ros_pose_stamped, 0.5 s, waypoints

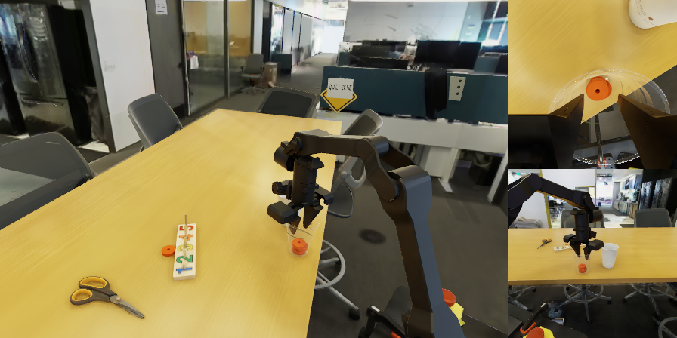R 373 -134 80, -1 -1 -100, -22 -98 1, 41. Camera 35 457 559, 59 -69 -42, -75 -66 3
pose: {position: {x: 0.3734, y: -0.1340, z: 0.0801}, orientation: {x: 0.994, y: -0.111, z: -0.003, w: 0.003}}
gripper: {position: 0.0409}

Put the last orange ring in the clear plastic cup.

pose: {position: {x: 0.3913, y: -0.1155, z: 0.1546}, orientation: {x: 0.997, y: -0.071, z: 0.037, w: -0.002}}
gripper: {position: 0.0425}
